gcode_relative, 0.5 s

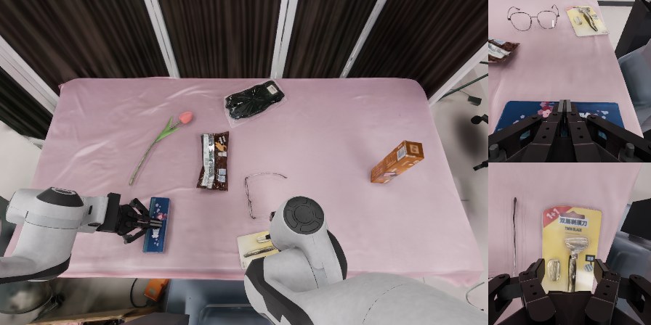R 308 -113 74, 0 -1 -100, -95 -32 1, 61. L 339 247 54, 5 -76 -65, -100 -6 0, 1. Camera 197 -8 866, 40 1 -92, 6 -100 2

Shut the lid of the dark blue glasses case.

T1 G91 G1 X-1.1 Y-9.6 Z-1.2 A0.0 B0.1 C-2.0 S60.8
T2 G91 G1 X0.0 Y0.0 Z0.0 A0.0 B0.0 C0.0 S0.0
